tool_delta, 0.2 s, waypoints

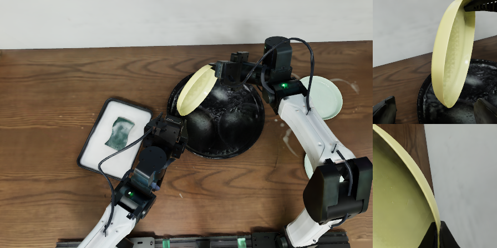R 80 640 420, -85 31 42, 10 -69 72, 4. L -34 663 262, 26 24 93, 95 11 -29, 63. Camera 909, 1 94 35, 100 -1 0

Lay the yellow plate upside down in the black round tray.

R500500500500500500496 L497500501500499500499
